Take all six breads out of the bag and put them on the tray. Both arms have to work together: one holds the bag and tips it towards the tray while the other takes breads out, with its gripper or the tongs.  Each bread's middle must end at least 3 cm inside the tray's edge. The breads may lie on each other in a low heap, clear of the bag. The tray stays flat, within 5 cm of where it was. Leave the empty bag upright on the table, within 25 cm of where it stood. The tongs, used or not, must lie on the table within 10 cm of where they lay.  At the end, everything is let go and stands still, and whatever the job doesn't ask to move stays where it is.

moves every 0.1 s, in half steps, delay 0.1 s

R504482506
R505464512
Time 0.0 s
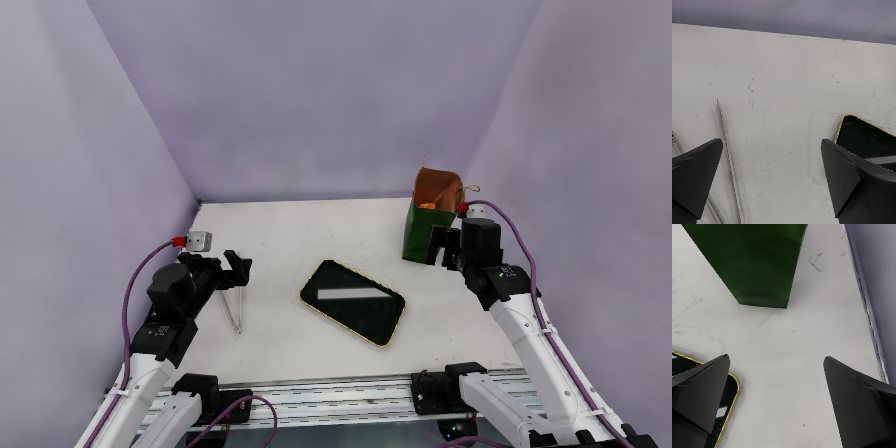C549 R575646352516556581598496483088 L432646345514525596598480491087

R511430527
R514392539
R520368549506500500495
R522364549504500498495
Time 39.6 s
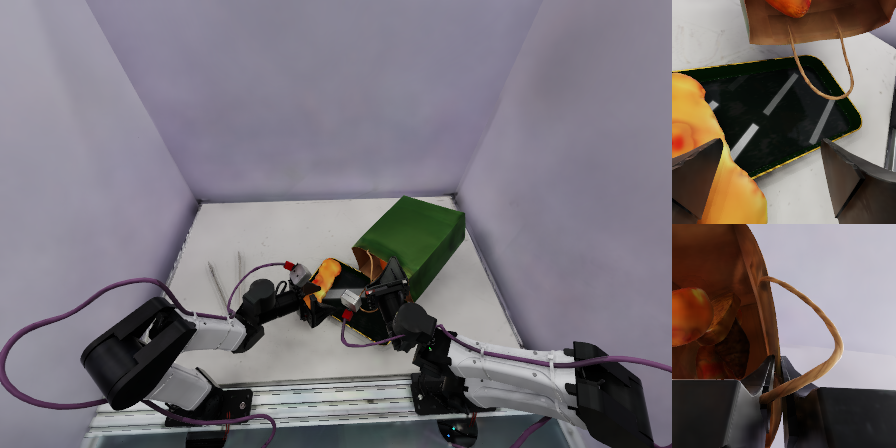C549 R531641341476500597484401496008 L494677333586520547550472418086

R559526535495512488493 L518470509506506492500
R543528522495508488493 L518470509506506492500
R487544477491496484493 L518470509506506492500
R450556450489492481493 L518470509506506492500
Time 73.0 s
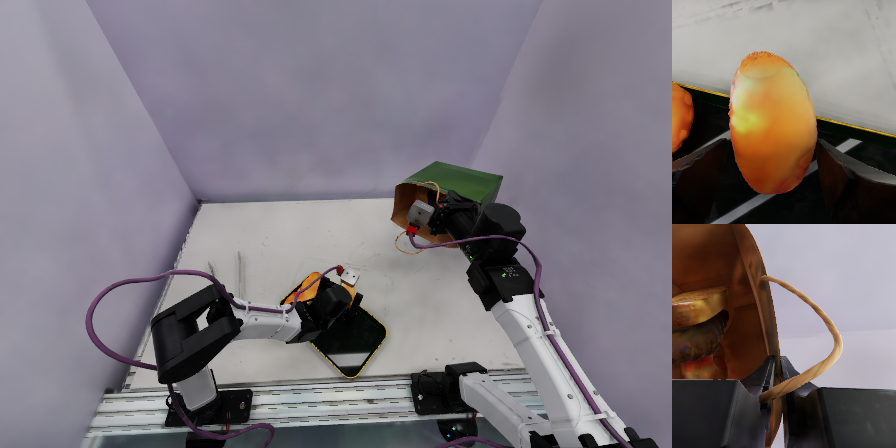C549 R566607369476507597515402511008 L505695338536561571589502454077

L498490506
L500490506
L500490506
L500488506
L500490506
L500490506
L500488506
L500488506
L500488506
L500488506
L500488506
L502488508
L502488506
L504488506
L504488506
L504488506
L504488506
L502492504500502496510
L500496504498504498510
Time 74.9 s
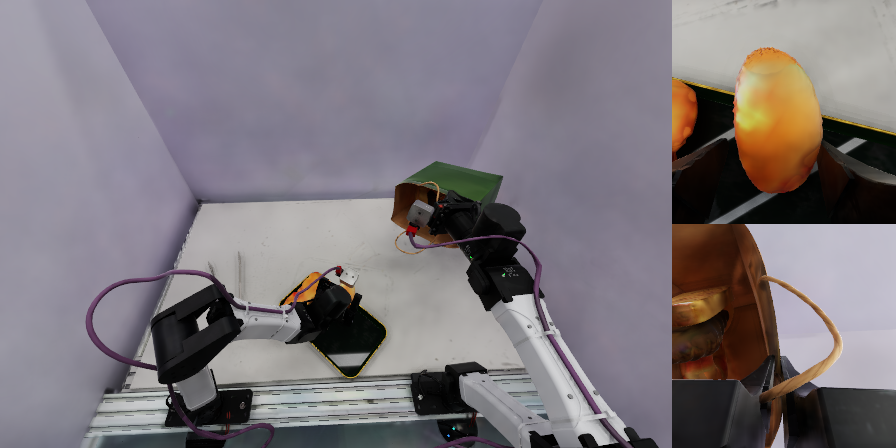C549 R566607369476508597515402511008 L504696338535561571589503454078

L500502502496508498508
L504506500494514500500
L510510500494518500500
L514512503494518500500
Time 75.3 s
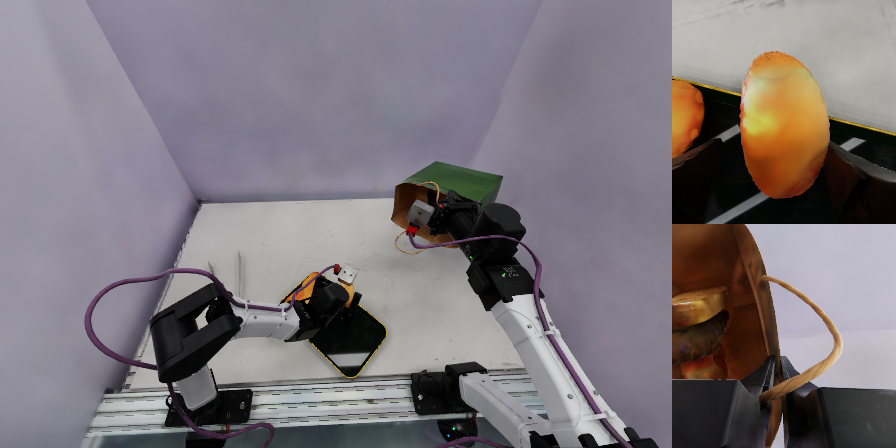C549 R566607369476508597515402511008 L502696339535562571589503454086

L522510507494516500500
L527512513494514500500
L533510518496512500500
L539508522496510500500
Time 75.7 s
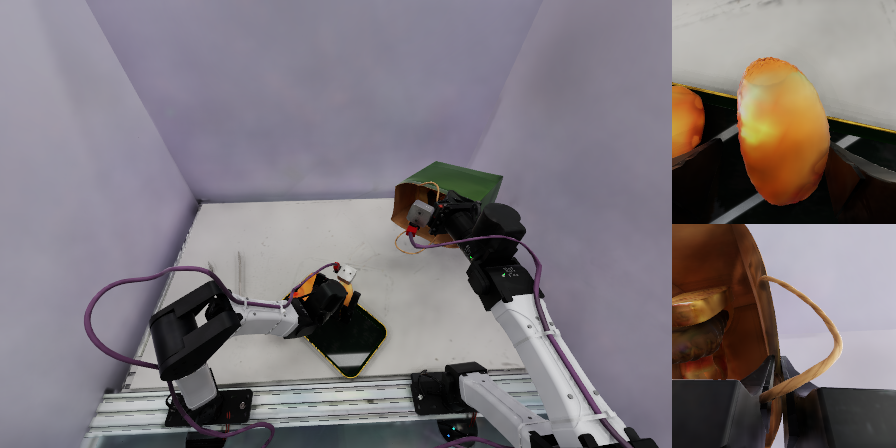C549 R566607369476508597515402511008 L502697341537563568587502451086

L539502522498510498500
L539500520498508498500
L533504518498508500500
L531506515498508500500
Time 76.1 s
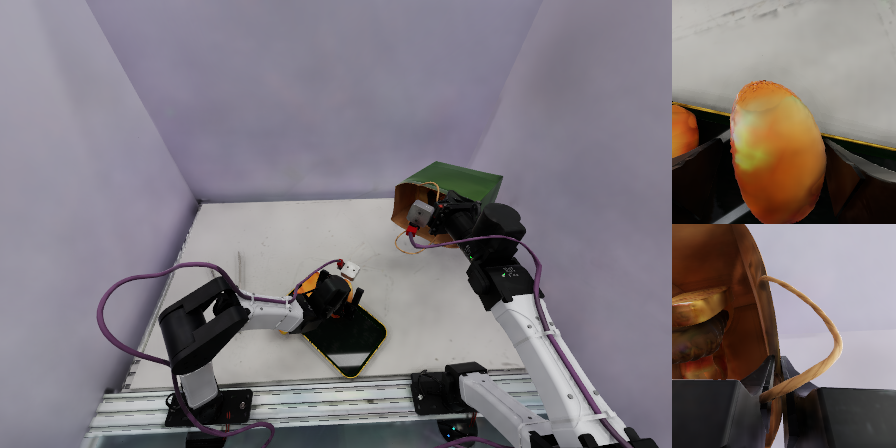C549 R566607369476508597515402511008 L505697344538563568587502450086

L529506513496508500500
L529504513496508500500
L528504511496508500500
L524504509498508500500
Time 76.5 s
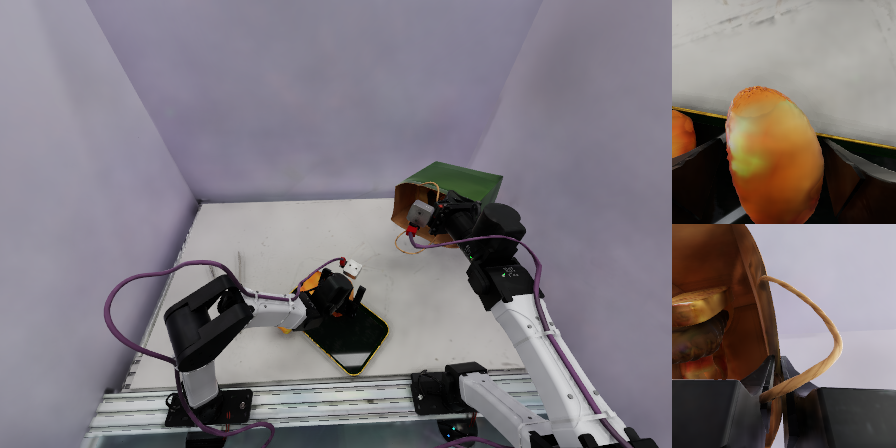C549 R566607369476508597515402511008 L506697345538563568587502450086

L522506505496506500500
L520506505496506500500
L520506503496506500500
L520506503496506500500
L520506505496506500500
L520506503496506500500
L520506503498506500500
L520506503498506500500
L520506505498506500500
L520506505498506500500
L520506503498506500500
L520506505498506498500
L520506503496506500500
L520506503496506500500
L520506503498506500500
L520506503498506500500
L520506503498506500500
L520506505498506498500
L520506505498506498500
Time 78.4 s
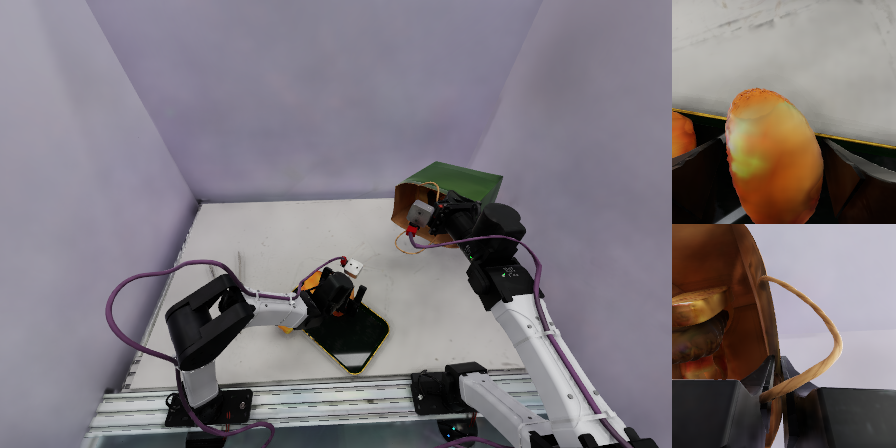C549 R566607369476508597515402511008 L507697345538563568587502450086

L520504503498506498500
L520500503498506498500
L520496505498506498500
L520496505498506498500
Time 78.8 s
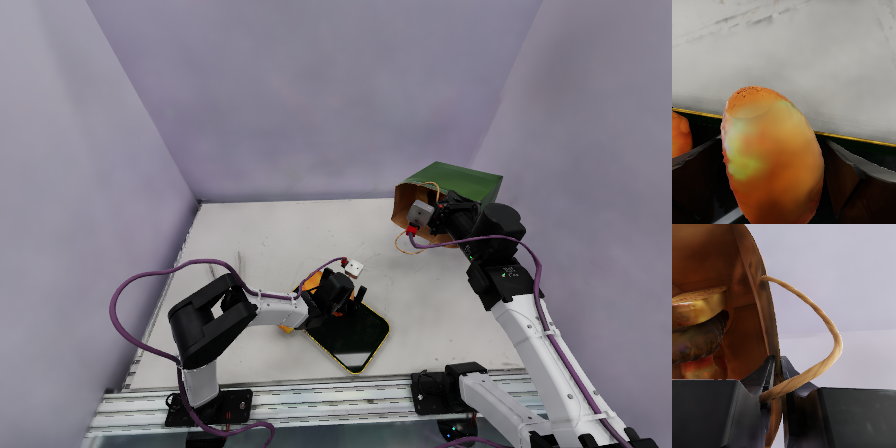C549 R566607369476508597515402511008 L507698345538564567586502450086

L518496505498506498500
L516498503
L516498503
L516498503
L522498509
L525500515
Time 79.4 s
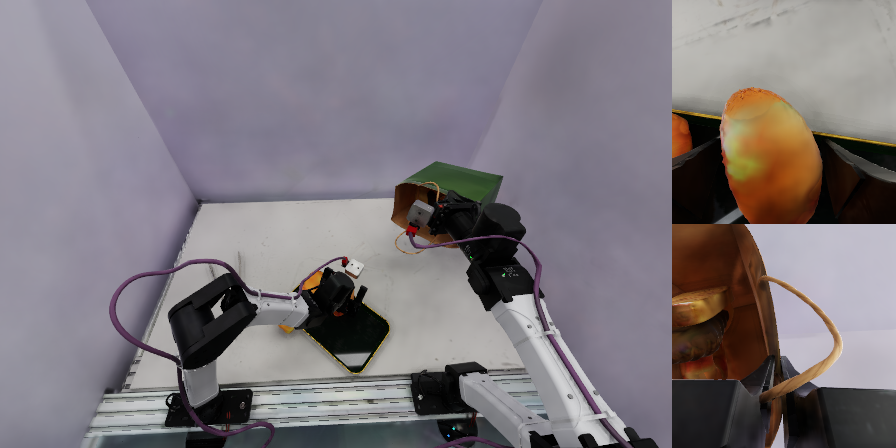C549 R566607369476508597515402511008 L507698345538564567586502449086

L531500525
L533502531
L536504538
L538504542
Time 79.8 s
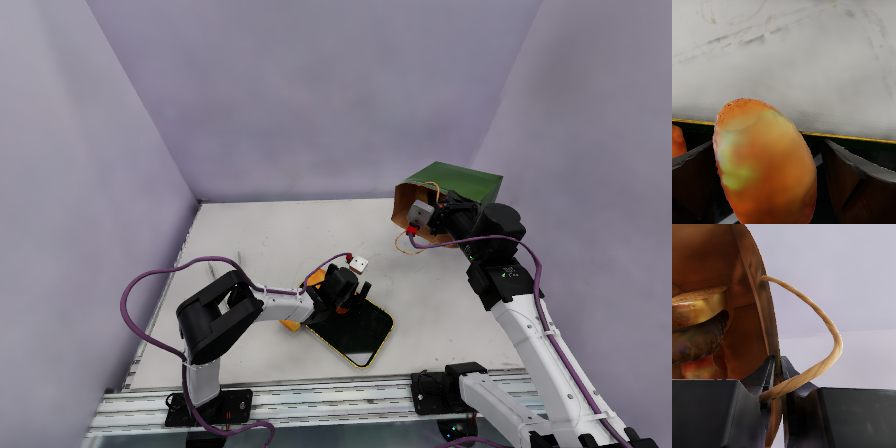C549 R566607369476508597515402511008 L511698349539563567586501448086

L538506542498502500500
L534508538
L527508529
L523508523
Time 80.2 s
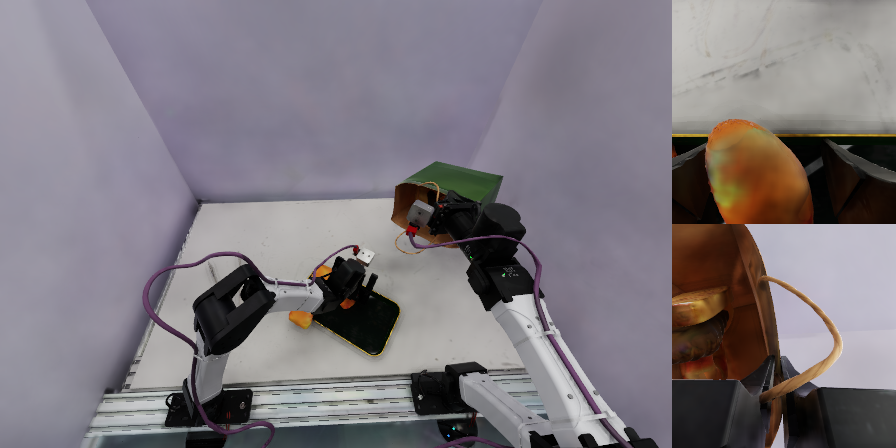C549 R566607369476508597515402511008 L517698356539563567586501449086

L519508519
L517508517
L515508517
L512508511
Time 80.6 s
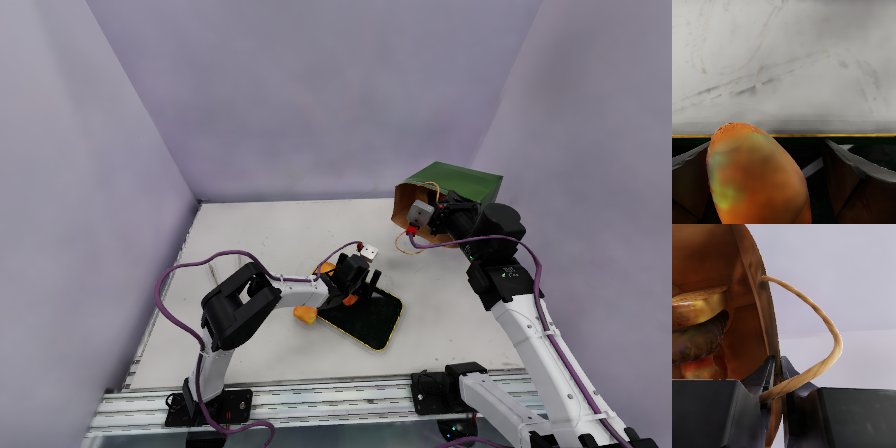C549 R566607369476508597515402511008 L519698359539563567586501449086

L511508513
L513508513
L513508513
L510508508
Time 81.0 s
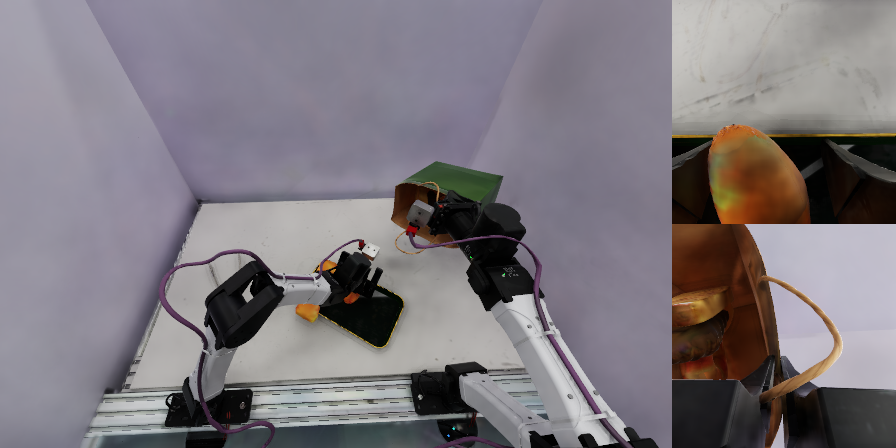C549 R566607369476508597515402511008 L521698361539563567586501449086

L506508504
L504508502
L504508502
L504508502
L504508502
L504508502
L504508502
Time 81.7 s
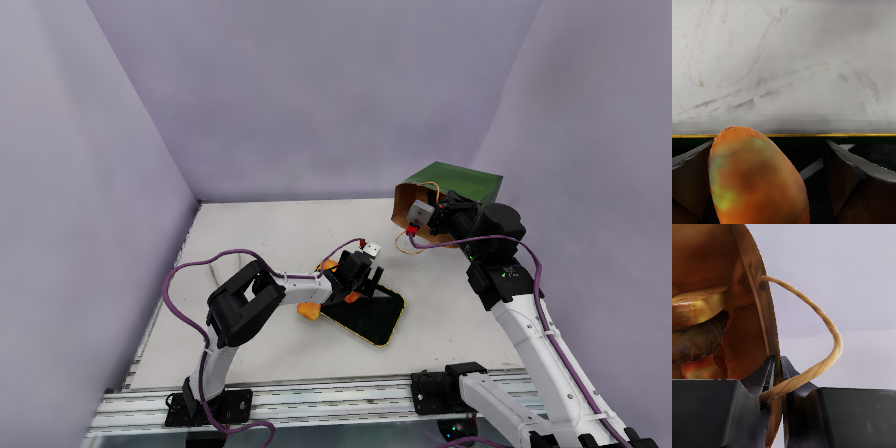C549 R566607369476508597515402511008 L521698361539563567586501449086

L504504500
hold
hold
hold
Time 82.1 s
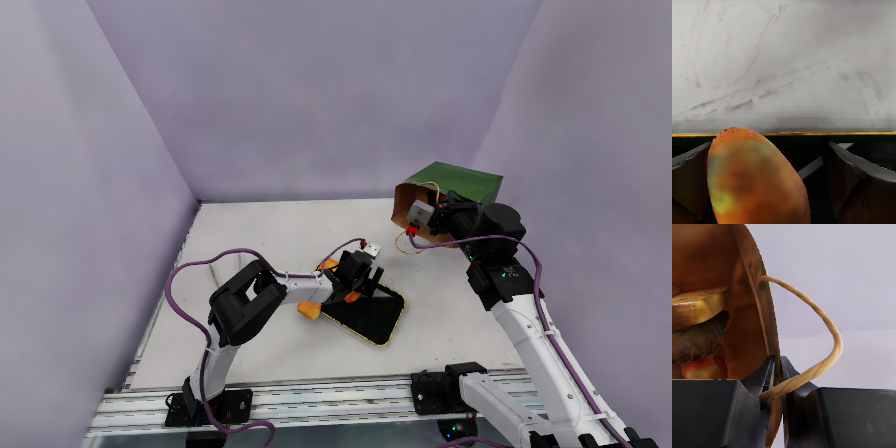C549 R566607369476508597515402511008 L521699362539564566585501448086

L502488498
L500476496
L498452494
L496432490
L497408488
L497388488
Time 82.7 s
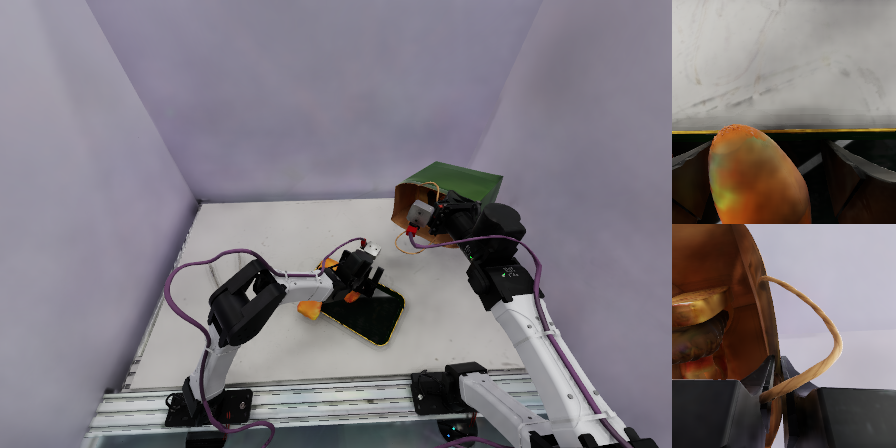C549 R566607369476508597515402511008 L521698361538566564585502448086

R496508494500502498493 L500386490506498494500
R491514488500502496493 L500398490506498494500
R483528477502504492493 L496432490
R477532467507504488493 L492456490
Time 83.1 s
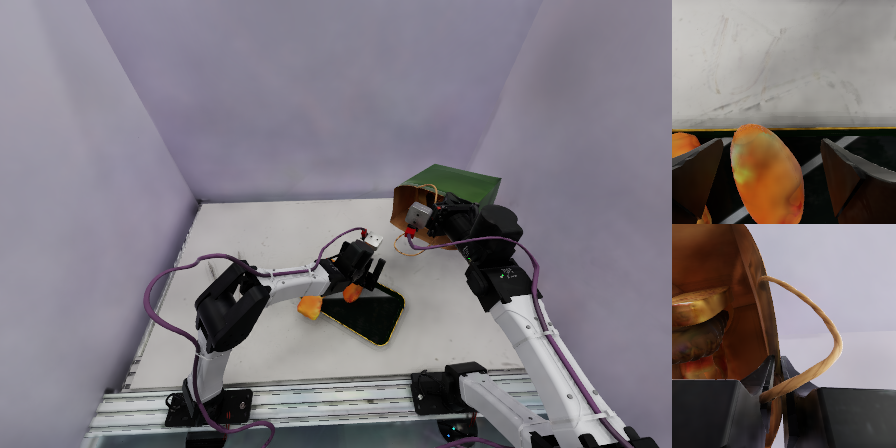C549 R564610368476509597514402513008 L521687361539565565585501448086

R476534457511508484493 L485464475504504490500
R478530453513510483493 L478458463507512482500
R480528453517514481493 L461450436512526466500
R484528453517516481493 L454442416514536453500
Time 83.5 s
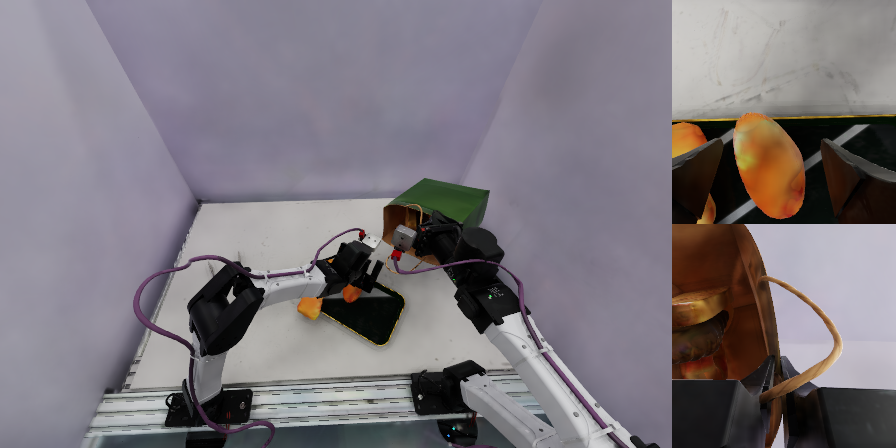C549 R557619361474512596508401514008 L518686357542565563584500445086

R486530455517518481493 L446432405519546439500
R488532455517518481493 L450420402523552427500
R490530456517520481493 L460416402525556425500
R492532456517520481493 L468416400527558425500
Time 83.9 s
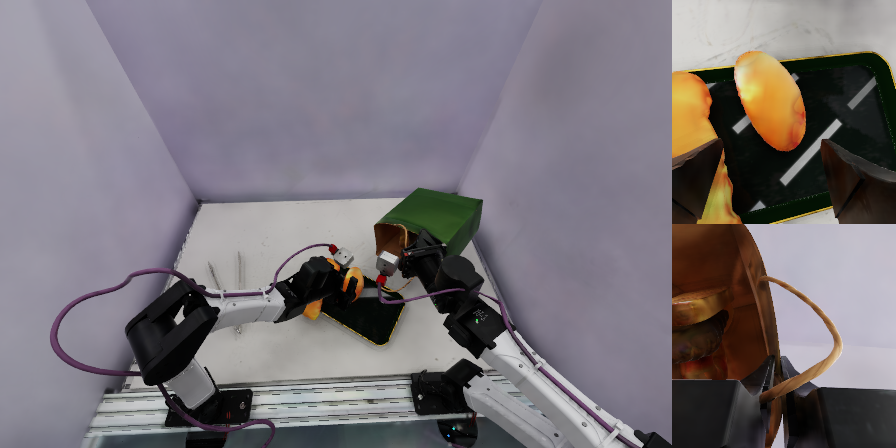C549 R550628354475510596499401510008 L505684343564553556572483433086

R494532456517522483493 L482420413527552435500
R494534456515522483493 L488426421525546443500
R494536456515522483493 L501436444520534459500
R494536456515522483493 L506444460515524471500
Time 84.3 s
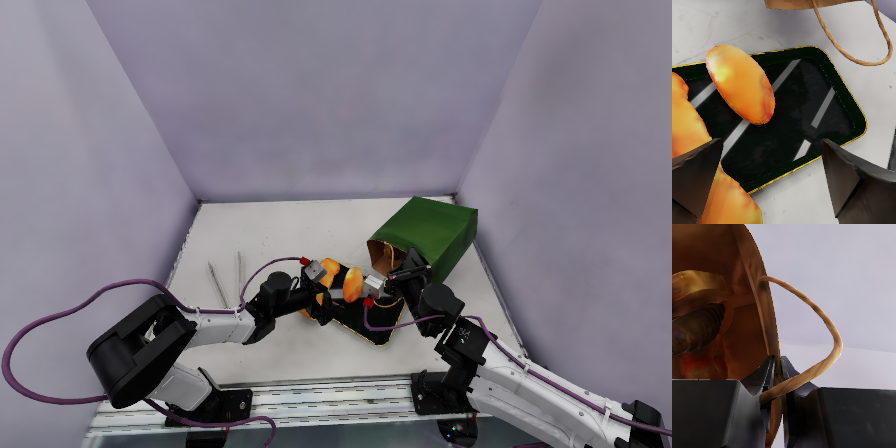C549 R544636346476507597490401505008 L499679333585530544551472419086

R496536460513522483493 L507456472511514480500
R498536462511522482493 L503470478507510486500
R503528470509522484493 L499480480502506490500
R507522476507520488493 L495486482502504492500
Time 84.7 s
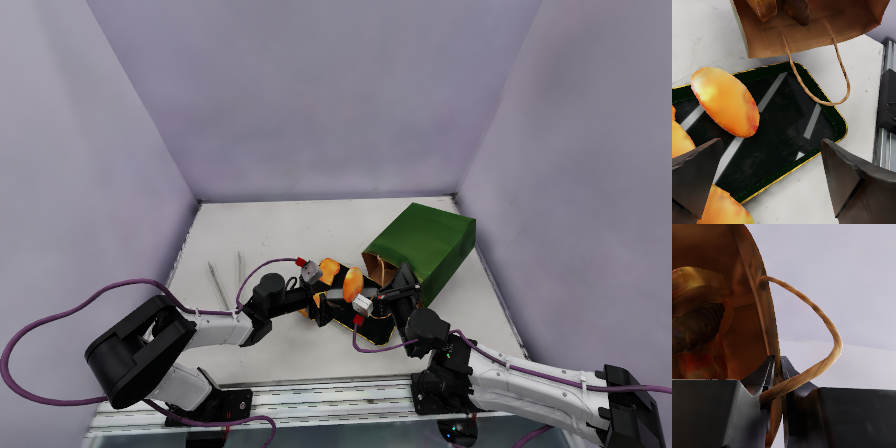C549 R539643339479503598484401500008 L501674331590521539543473414086

R513510487504518490493 L495490482500502494500
R516502493504514494493 L495490484500502494500
R516502497502510492493 L493492484
R512508499501508488493 L493492484
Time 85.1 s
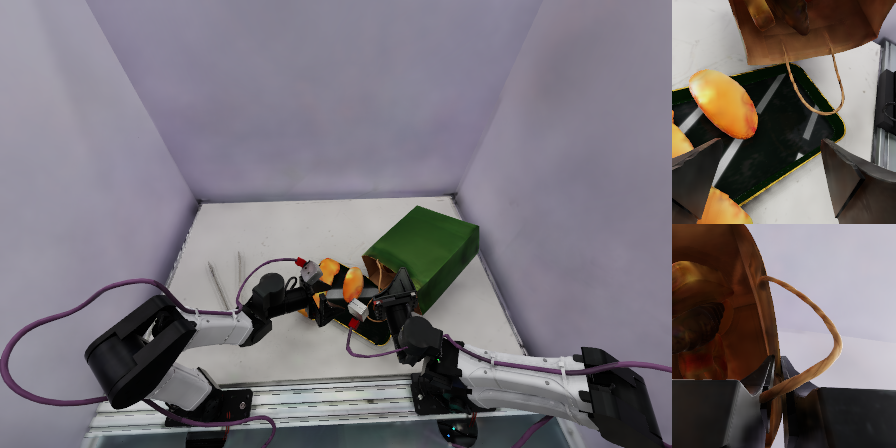C549 R539644337485500599484401498008 L501674331590520538543473414086

R485516477499506486493 L493490484
R462520456497504484493 L495490484
R485518481497504484493 L495490484
R527506519499506486493 L495492484
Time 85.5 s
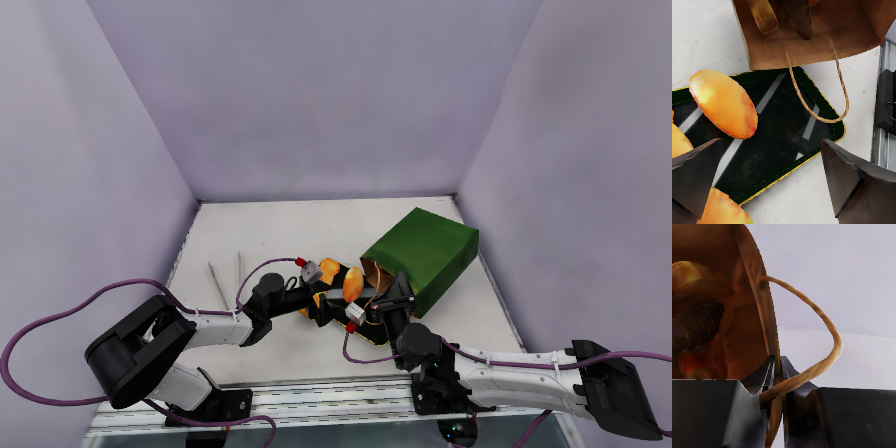C549 R535645333483500599484401497008 L501674331590520538543473414086

R551494534500512492493 L493492484
R535496522498506490493 L493490484
R477520483495496480493 L493492484
R438536461493492474493 L493492484
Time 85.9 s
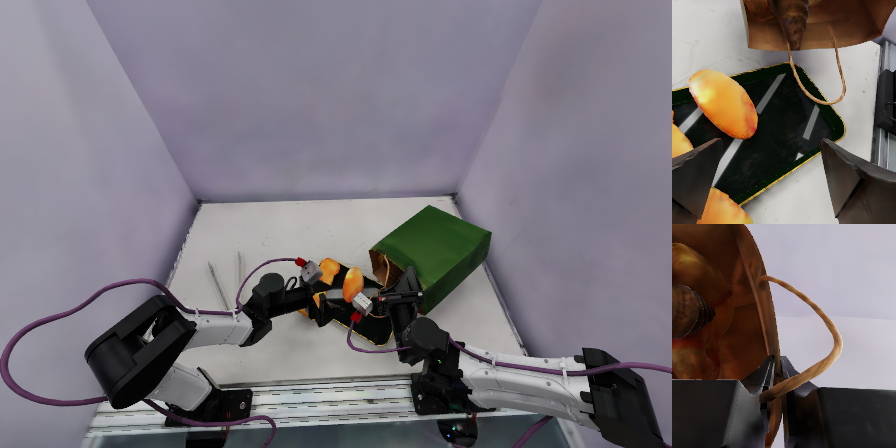C549 R543641336491496600490401496008 L501674331590520538543473414086

R469528485493494476493 L495492484
R517514521497502482493 L495492484
R549494534498510490493 L493492484
R535496522498504490493 L495490484
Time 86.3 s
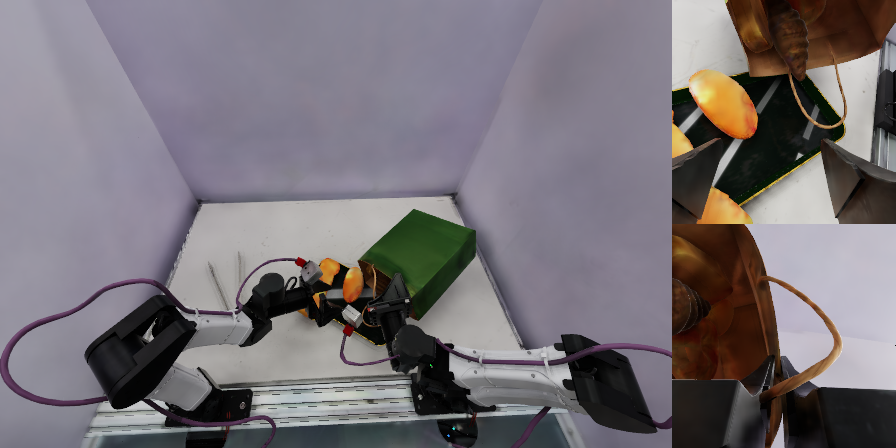C549 R538644335487499599485401497008 L501674331590520538543473414086

R498518504495496478493 L495490484
R480528501493490474493 L493492484
R484528501493492476493 L493492484
R486526499493494478493 L493492484
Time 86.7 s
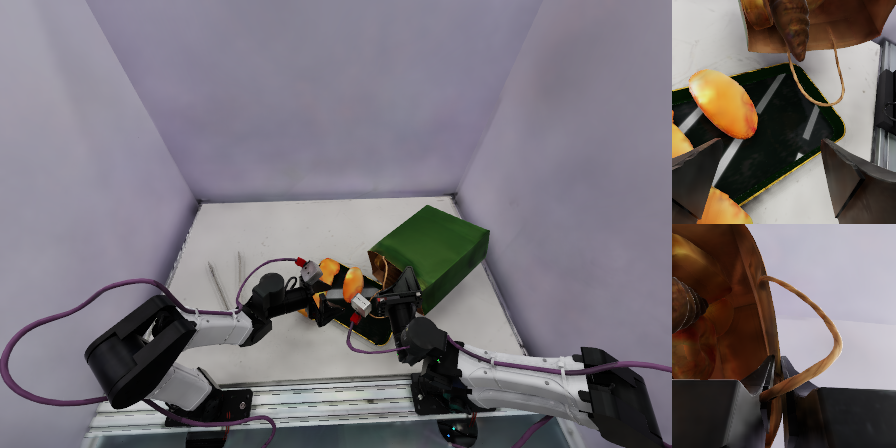C549 R542642337491497600488401496008 L501674331590520538543473414086

R488524499493494478493 L495492484
R490524500493496478493 L495492484
R490524500493496480493 L495492486
R490522500495496480493 L495492486
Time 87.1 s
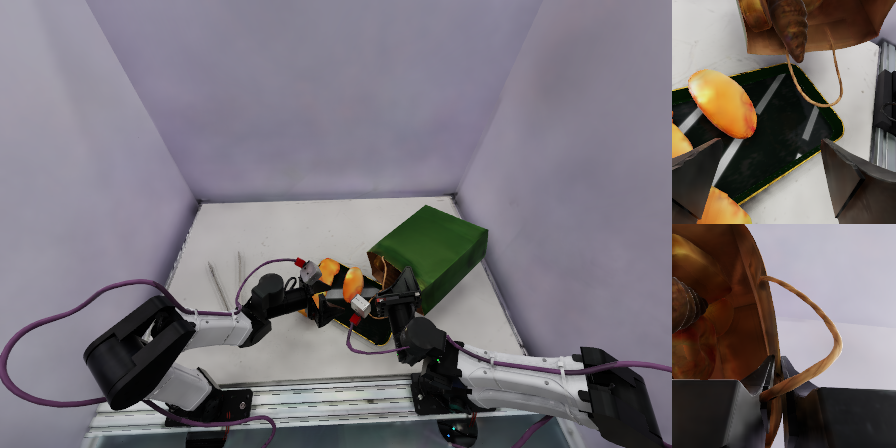C549 R542642337490498599487401497008 L501673331590519538542473414086

R490522500495496482493 L495494486
R490522500495496482493 L495494486
R492520500495496482493 L495496486
R492520500495496482493 L495498486
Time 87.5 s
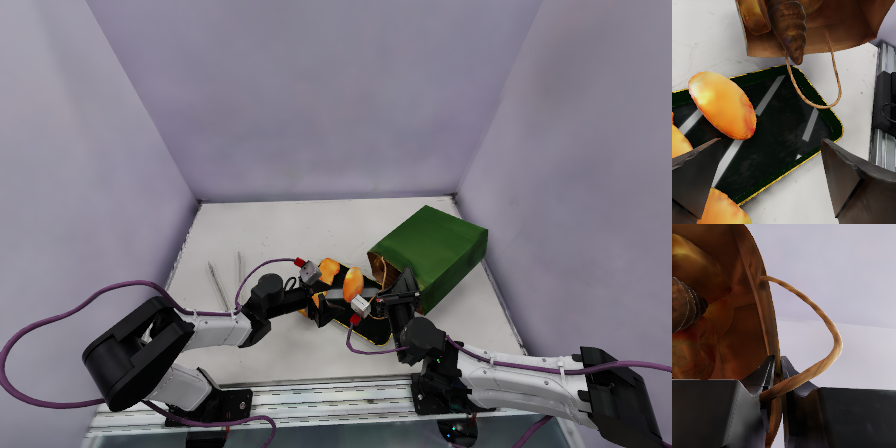C549 R542642337490498599486401497008 L501673331590519538542473413086

R492520500495496482493 L495498488
R492520500495496482493 L495498488
R492520500495496482493 L497498488
R492520500495496482493 L495498488
R494516500495496486493 L495498488
R496512500496498490493 L495498488
R496506500498500494493 L495498488
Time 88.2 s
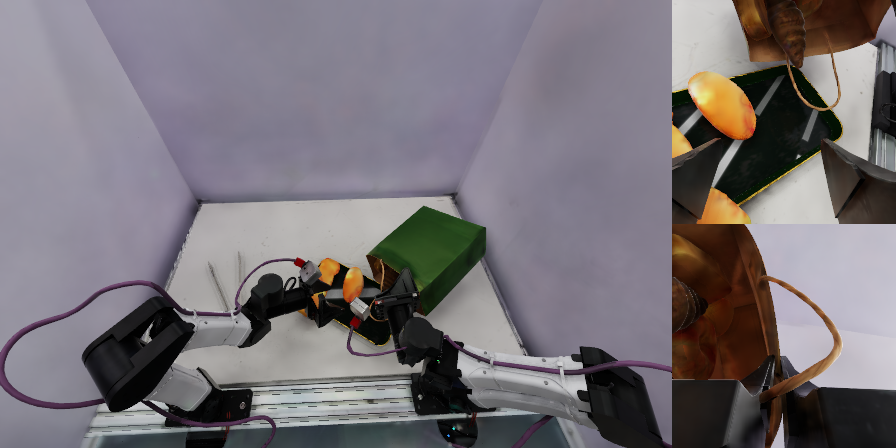C549 R541644337488501599480402498008 L501673331591519538542473413086

L495498488
L496498490
L498496494
L500496498
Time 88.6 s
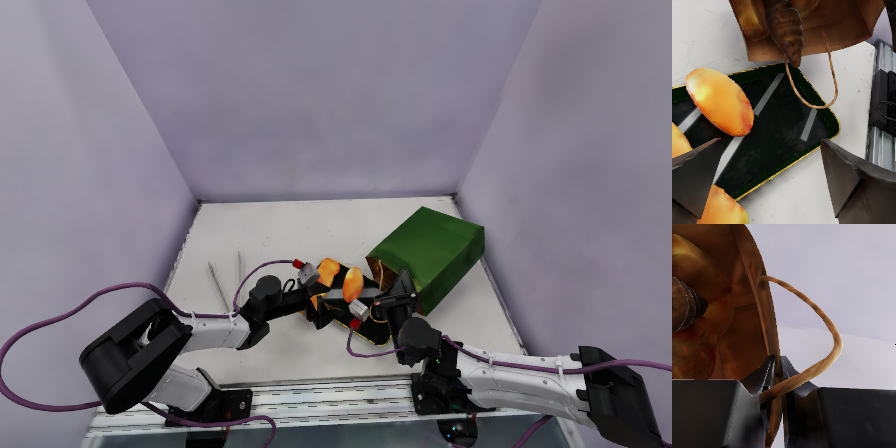C549 R540645337487502599479402499008 L500673329591518538542472414086

hold
hold
hold
hold
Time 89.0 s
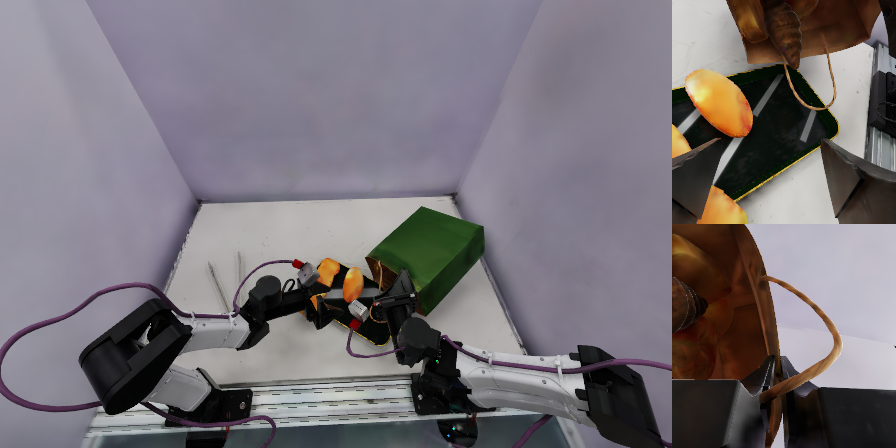C549 R540645337487502599478402499008 L500672329591518538541472413086

hold
R483500481
R462504462
R487500483
R527488519502506504493
R549478534502510508493
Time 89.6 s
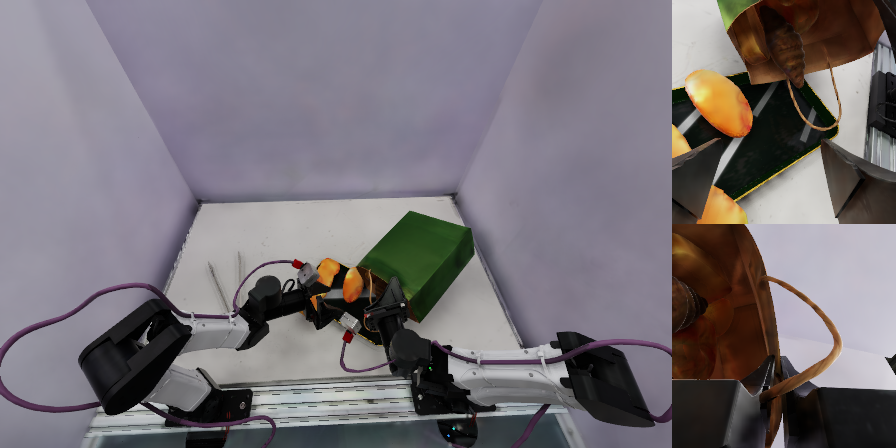C549 R535648333483503599474403499008 L500672329591518538541472413086

R535480522502506508493
R502500504
R488510501496492494493
R490508502498494494493
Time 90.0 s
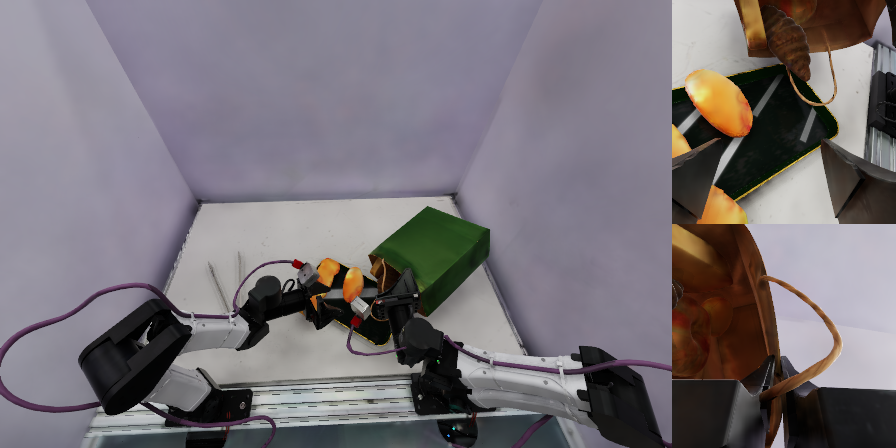C549 R542644337491500600480402498008 L500672329591518538541472413086

R492504502498494496493
R494504502
R494504502
R496504502
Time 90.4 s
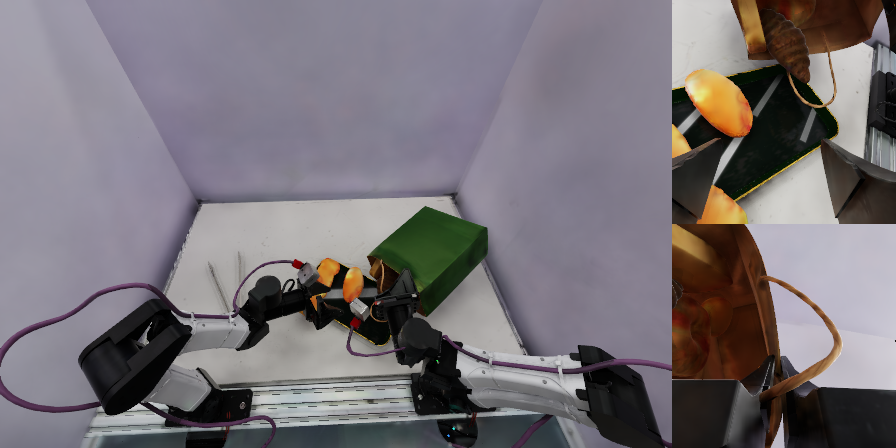C549 R541644337489501599479402499008 L500672329591518538541472413086

R496504502
R496504502
R498504502
R498504502
R502502506498496502493 L510498504498496500500
R507500512496496506493 L520494509496494500500
R517498523493492512493 L535488518492486500500
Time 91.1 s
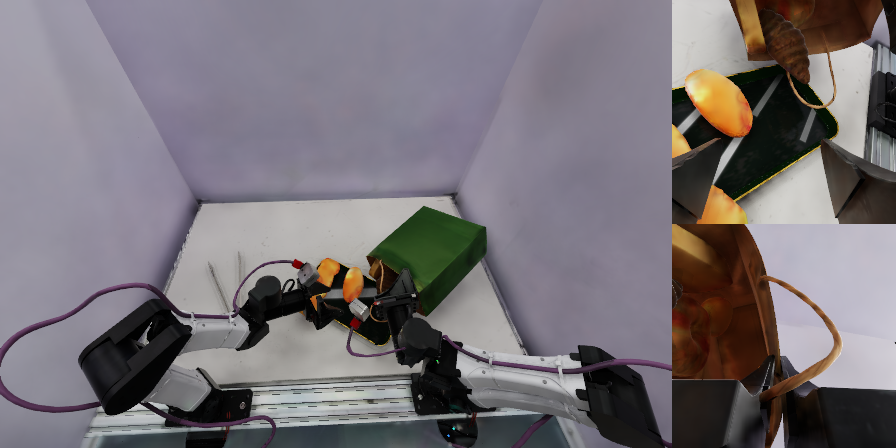C549 R541645337488501599479402498008 L500672329591518538542471414086

R527494531493492518493 L551484526490480500500
R530492539491488526493 L568478537486474499500
R526490545489482530493 L574482547482470501500
R520490547487478531493 L570492551478466505500
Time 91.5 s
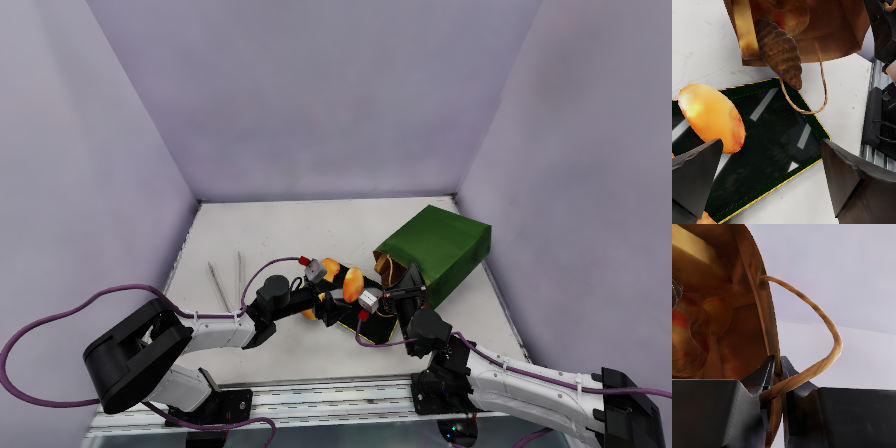C549 R548644341489503599484401501008 L507668331589516542545468417086

R512484545489476532493 L562500547478466505500
R498482534491476530493 L548506538480470507500
R491480526493476528493 L539510534482474507500
R489476520497480528493 L533512529484478507500
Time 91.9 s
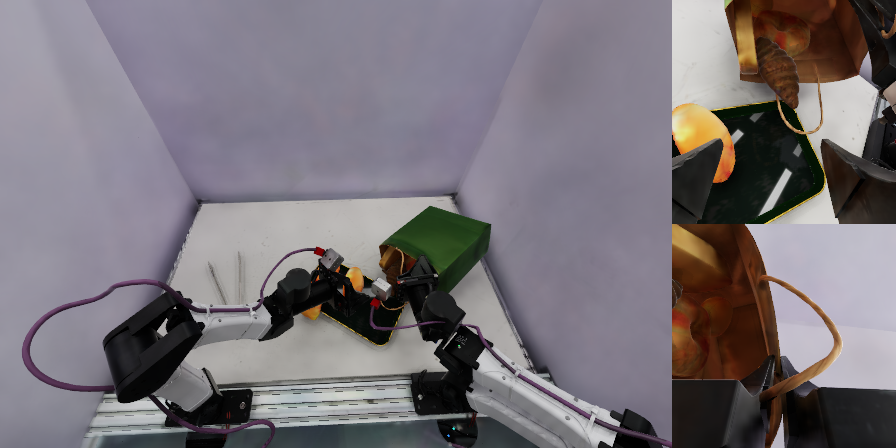C549 R554646348485509599493401508008 L516665336584519551554462425086

R491466518501484526493 L533508527488480505500
R495460514503488526493 L531508521490482506500
R497456512505490524493 L527508517492486506500
R499456512505492524493 L525506517492488506500
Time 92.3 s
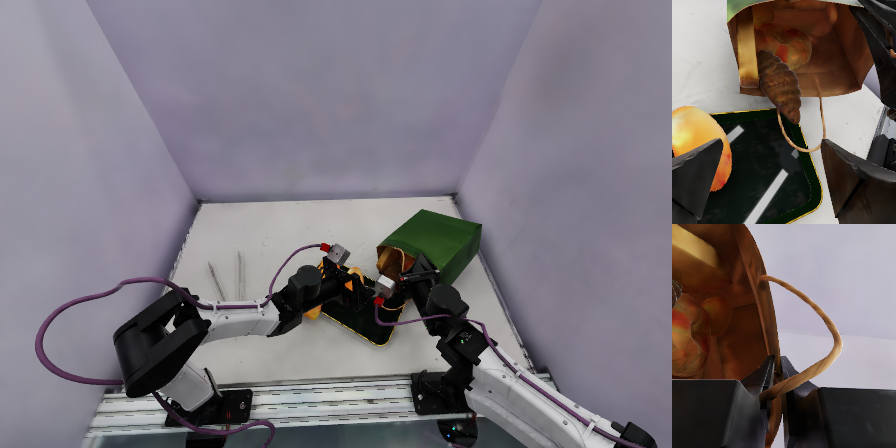C549 R554647350480513597498401513008 L520665338580523556560459431086

R501456512507492522493 L525506517492488506500
R501454514507494522493 L529504517492488506500
R499452512509494520493 L528506511494490506500
R496452508509494518493 L522508509496492506500
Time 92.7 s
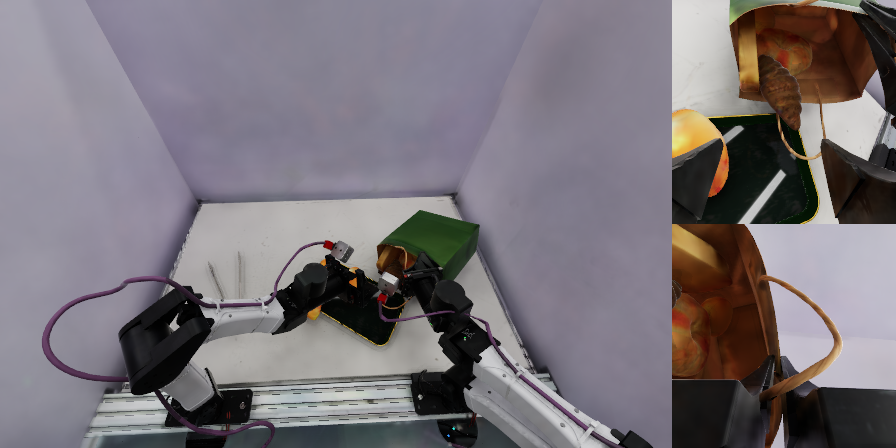C549 R555648352478514596502401515008 L522665340578524558562457434086

R494454506509496518493 L516510507496494506500
R496454504509496516493 L514510507498494504500
R498454504509498516493 L514508507498496504500
R498452504511498515493 L514506507
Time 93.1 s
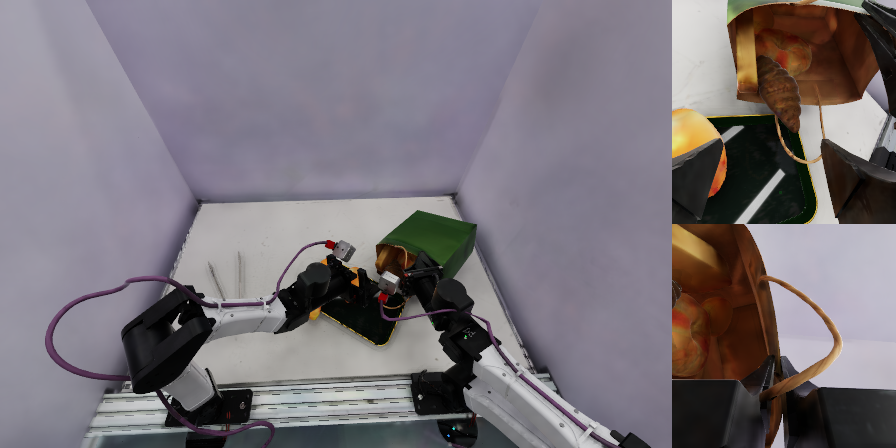C549 R555648352476514596503401516008 L522665340577525559563457436086

R500452504511500515493 L514506507
R500452504511500515493 L516506507
R500452504511500515493 L516506507
R500452504511500515493 L516504507
R500452504511500515493 L514504507
R500452504511500515493 L516502507
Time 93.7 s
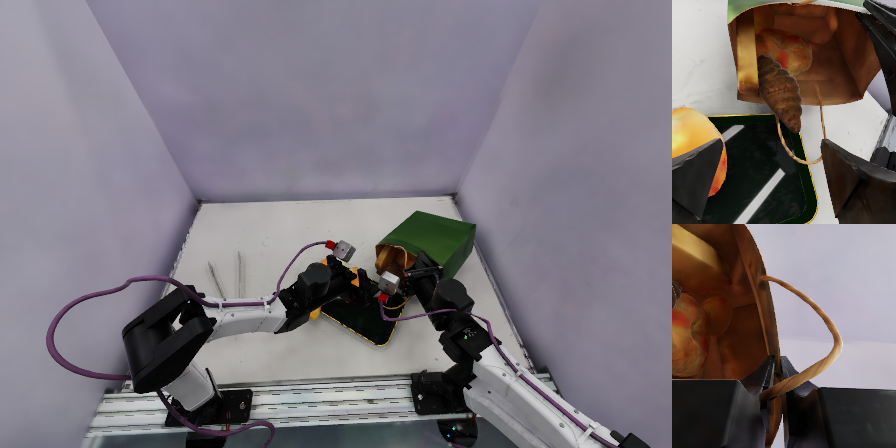C549 R555648352475515596503401516008 L522665340577526559564457436086

R500454504511500515493 L514504507
R500466502510500510493 L514504507
R500480500506500506493 L514504507
R500486500506500504493 L514504507
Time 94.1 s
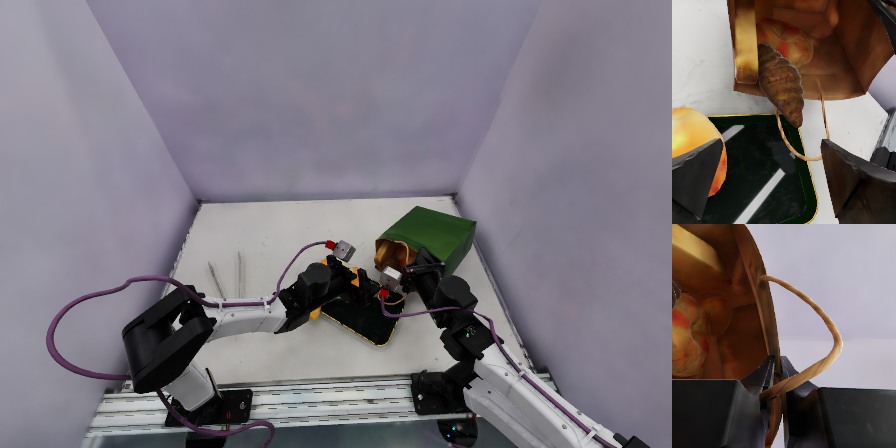C549 R555644353475511596508401514008 L522665340577526559564457436086

R500486500506500504493 L514504507
R500486500506500504493 L514504505
R500484500506500504493 L510502500
R500486500506500504493 L504502500
